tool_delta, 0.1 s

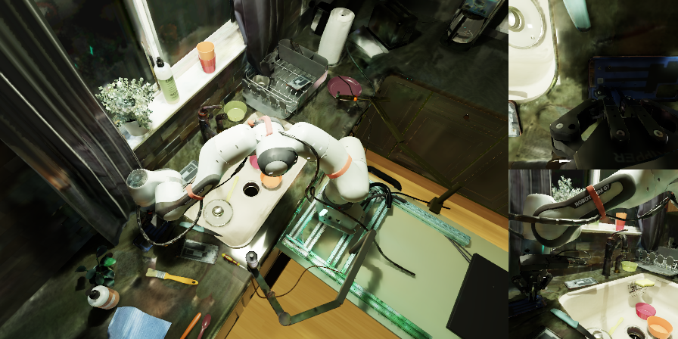R -413 1164 462, -9 100 -1, -55 -6 -83, 12. Camera 1182, 0 85 52, 100 0 0

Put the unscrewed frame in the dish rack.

R500497497501500500501
